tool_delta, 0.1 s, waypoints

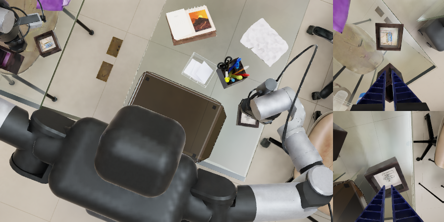R 300 1351 88, 0 100 0, 87 1 -49, 15. L -520 1287 344, 0 100 0, 43 0 -90, 15. Camera 1408, -1 100 8, 100 1 0

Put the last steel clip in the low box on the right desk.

R486496470500500499499 L499502502499500500499
